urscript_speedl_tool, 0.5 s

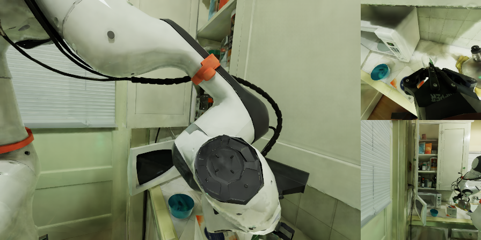R 228 285 336, 52 65 56, 67 9 -73, 1. Camera 503, 1 13 99, 100 -7 0

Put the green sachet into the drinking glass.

speedl(in_tool([0.078, -0.015, 0.117, -0.07, 0.59, 0.22]), a=5)
rq_move(255)
